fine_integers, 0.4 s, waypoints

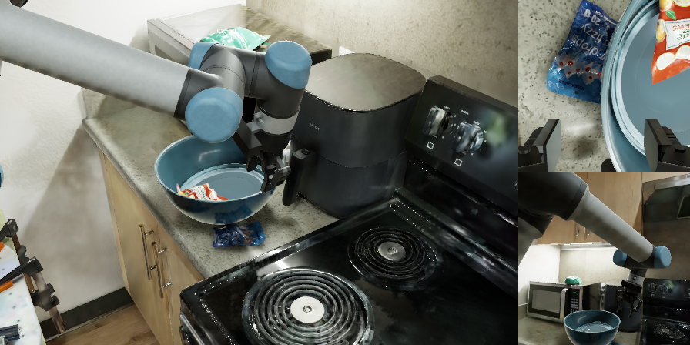R 591 -164 190, 0 31 -95, 0 95 31, 50. Camera 123 -902 787, 44 70 -56, 85 -53 0
59109,-16427,19003,50,30996,4945,5002

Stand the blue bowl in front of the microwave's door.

59007,-13584,10501,41,31004,4950,4963
